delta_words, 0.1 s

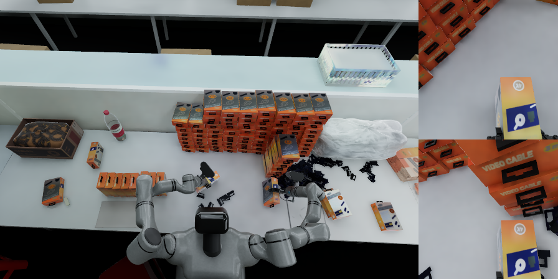R 404 1313 470, -36 87 34, 91 40 -6, 46. L -9 1286 524, 26 89 38, 56 19 -81, 46. Camera 1395, 0 84 54, 100 0 0

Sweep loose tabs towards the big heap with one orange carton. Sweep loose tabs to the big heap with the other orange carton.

R right 0 close 17 L left 62 up 2 away 36 tipnear 4 ccw 5 tipright 4 close 17
